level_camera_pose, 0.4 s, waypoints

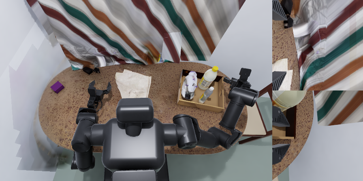R 676 1014 630, 13 66 74, 98 0 -18, 41. L -266 1068 652, 11 26 96, 99 1 -12, 108. Camera 1206, -1 88 47, 100 1 0
R669754408513566574598500482041 L433767413511526596599501488108

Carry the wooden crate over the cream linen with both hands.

R673788419515569570598500478040
